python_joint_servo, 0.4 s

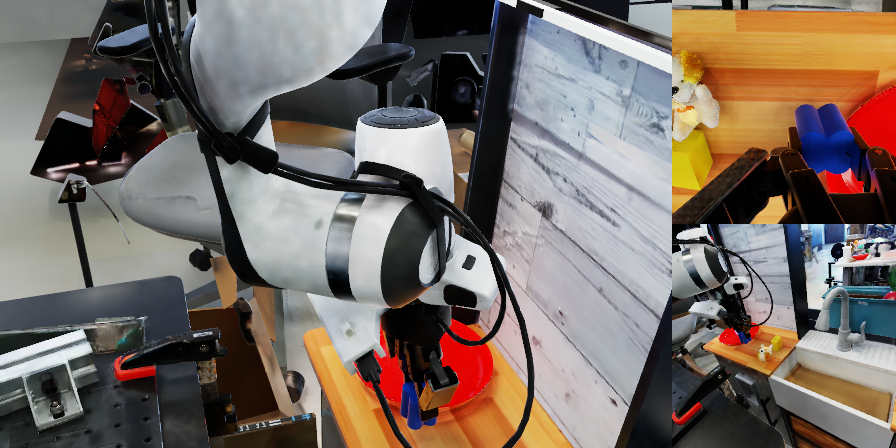R joints -6 51 13 -113 -51 167 45, 567 122 61, 13 1 -99, -11 99 -1, 35. Camera 343 -387 613, 21 83 -51, 97 -24 0
arm.servo_j([-0.111, 0.888, 0.226, -1.978, -0.890, 2.909, 0.784])
arm.gripper.move(0.035)

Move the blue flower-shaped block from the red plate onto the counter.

arm.servo_j([-0.073, 0.932, 0.126, -1.996, -0.948, 3.031, 0.813])
arm.gripper.move(0.000)
